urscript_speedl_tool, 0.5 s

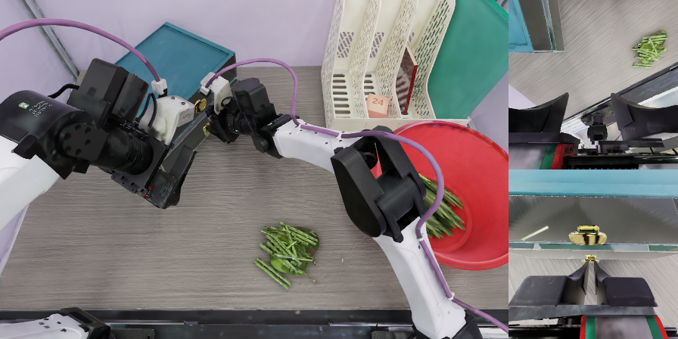R -117 648 504, -76 43 49, 54 0 84, 12. L -180 493 259, 23 91 34, 84 0 -55, 86. Camera 707, -1 86 50, 100 2 0

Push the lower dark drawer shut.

speedl(in_tool([0.011, 0.000, 0.023, 0.00, 0.00, 0.00]), a=5) # right
rq_move(221) # right
speedl(in_tool([0.000, 0.000, 0.000, 0.00, 0.00, 0.00]), a=5) # left
rq_move(1) # left
